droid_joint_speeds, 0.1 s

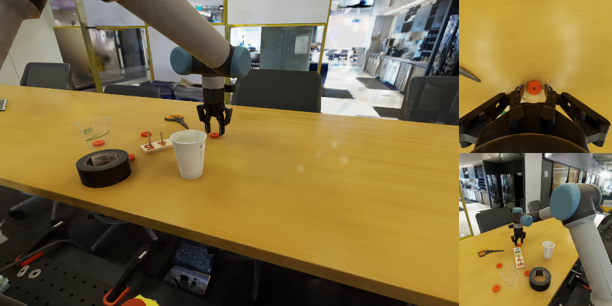R joints -192 -54 81 -117 -90 -7, 712 -13 26, 0 0 -100, -9 -100 0, 48. Camera 0 -362 324, 83 34 -44, 38 -93 0

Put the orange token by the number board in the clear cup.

[0.00, -0.01, 0.00, 0.01, 0.00, 0.00, 0.44]
